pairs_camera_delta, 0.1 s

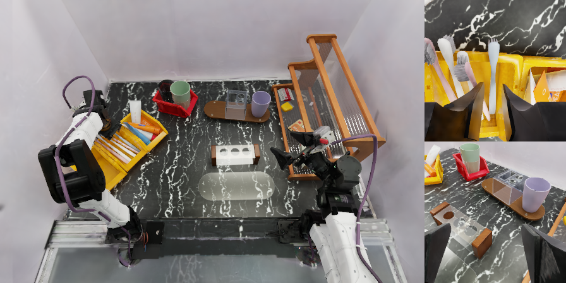R 235 -2 718, -61 -70 37, 79 -53 29, 90. L -407 -40 910, -35 8 93, 53 -80 27, 19. Camera 849, -2 -51 -86

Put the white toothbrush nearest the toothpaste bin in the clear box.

R: position x=+0 y=+0 z=+0 rotation rx=+0.0 ry=+0.1 rz=+0.1 grip=+1 | L: position x=-2 y=-1 z=+9 rotation rx=+0.2 ry=+0.5 rz=+0.8 grip=-1
